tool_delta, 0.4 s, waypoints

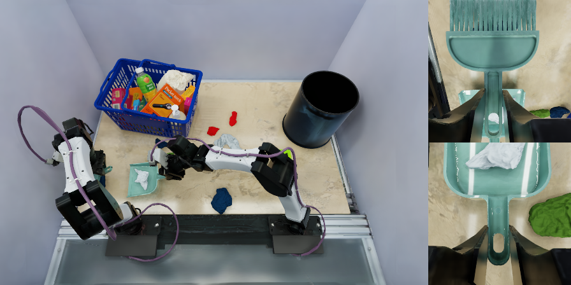R -179 896 347, -75 66 -6, -8 0 100, 26. L -417 836 340, -28 96 -3, -5 2 100, 21. Camera 978, 1 88 48, 100 -1 0

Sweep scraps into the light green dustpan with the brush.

R502500502501502497475 L513504503500507496479
